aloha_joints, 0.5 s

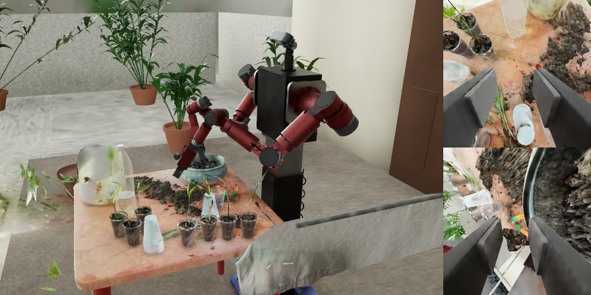R joints 138 -111 74 74 37 -102 -120, 400 -92 146, -2 67 -74, -32 -70 -63, 28. L joints -135 -98 130 -81 -17 89 -18, 592 192 218, 44 -26 -86, -47 -88 2, 39. Camera 945 1678 879, -32 -88 -34, -94 34 0
[-2.354, -1.713, 2.277, -1.409, -0.293, 1.558, -0.322, 0.50, 2.406, -1.943, 1.284, 1.292, 0.651, -1.776, -2.089, 0.36]

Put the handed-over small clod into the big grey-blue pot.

[-2.378, -1.712, 2.280, -1.372, -0.290, 1.559, -0.315, 0.47, 2.301, -1.913, 0.773, 1.547, 0.359, -2.003, -2.193, 0.00]
